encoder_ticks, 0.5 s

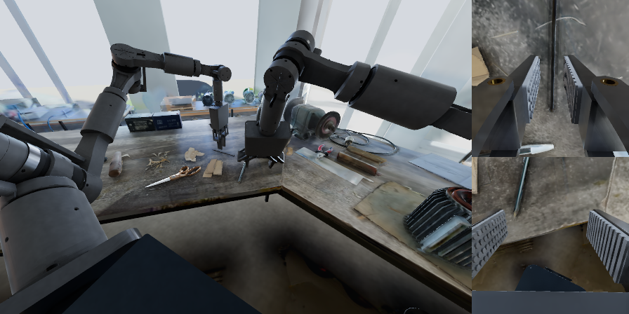R joints 18 102 32 -63 65 92 65, 446 161 139, 45 21 -87, 42 -91 0, 65. L joints -26 42 26 -74 -124 78 -125, 612 418 50, 0 0 -100, 100 2 0, 20. Torso joints 103. Base. Head 29 36. Camera 48 27 460, 72 39 -58, 48 -88 0
2255,3203,2415,1336,2789,3093,2784,65,1756,2528,2344,1207,640,2931,624,20,103,0,0,2048,2376,2452

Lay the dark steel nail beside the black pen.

2255,3203,2415,1336,2789,3093,2784,66,1773,2538,2345,1213,638,2916,631,23,103,0,0,2048,2375,2451
